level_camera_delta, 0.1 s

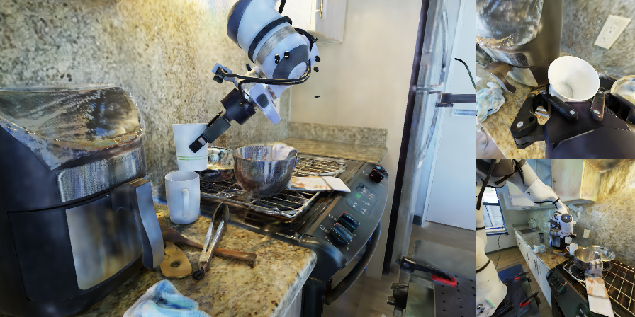R -106 145 673, -76 65 -4, -5 1 100, 80. Camera 335, 0 25 97, 100 0 0

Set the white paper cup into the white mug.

R479511531501504499501
